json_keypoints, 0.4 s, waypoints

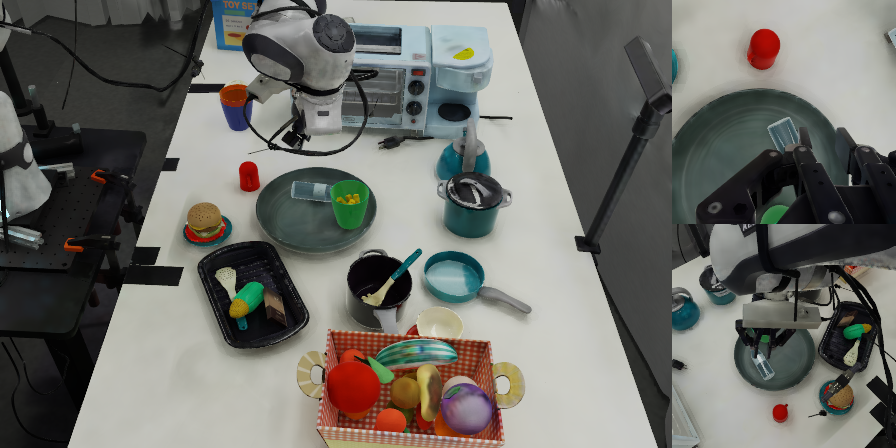R 576 74 159, -20 40 -89, 55 80 24, 27. Camera 666 -1040 975, -1 73 -68, 100 2 1
{"arm": {"points": [599.7, 25.7, 265.7, 562.6, 55.1, 152.9, 588.8, 93.1, 164.2]}}

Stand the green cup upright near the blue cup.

{"arm": {"points": [654.0, -76.2, 224.2, 619.4, -20.9, 120.7, 664.2, -5.1, 125.1]}}
